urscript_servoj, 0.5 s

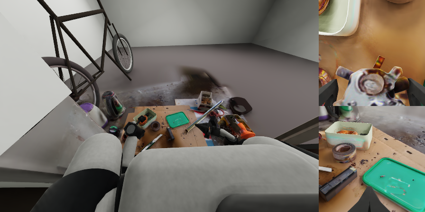R joints 38 80 3 -121 42 -27 -29, 388 -190 166, 58 79 -21, 81 -59 0, 0. L joints 29 20 -4 -138 -68 64 -82, 396 215 79, 25 -18 -95, -59 -81 0, 69. Torso joints 113. Base. Camera 62 58 696, 70 0 -71, -3 -100 -3
servoj([0.6702, 1.3884, 0.0447, -2.1194, 0.7391, -0.4777, -0.5072]) # right
rq_move(255) # right
servoj([0.5065, 0.3559, -0.0748, -2.4007, -1.1798, 1.1121, -1.4368]) # left
rq_move(58) # left
set_torso([0.113])
set_base([0.000, 0.000, 0.0000])

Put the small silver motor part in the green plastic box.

servoj([0.4265, 0.3423, -0.1093, -2.3523, -1.1852, 1.1389, -1.4421]) # left
rq_move(173) # left
set_base([0.000, 0.000, 0.0006])
